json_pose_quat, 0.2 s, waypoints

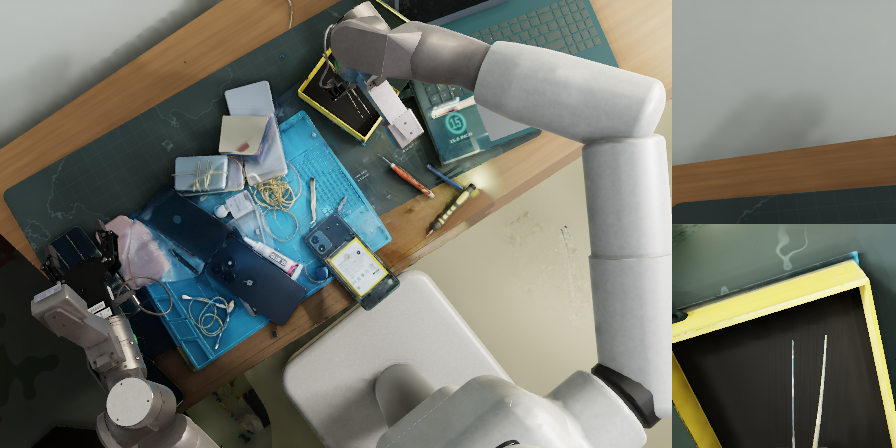R 549 -251 55, 14 -1 -99, 3 100 0, 10. L 573 226 198, 95 -17 -28, -18 -98 1, 70. Camera 288 -21 1093, 8 -7 -99, -62 -79 0
{"right": {"position": [0.549, -0.251, 0.055], "rotation": [0.068, 0.017, 0.998, -0.003], "gripper": 0.010}, "left": {"position": [0.573, 0.226, 0.198], "rotation": [0.056, 0.796, -0.069, 0.598], "gripper": 0.070}}

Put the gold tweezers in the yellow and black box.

{"right": {"position": [0.544, -0.253, 0.038], "rotation": [0.059, 0.017, 0.998, -0.001], "gripper": 0.000}}
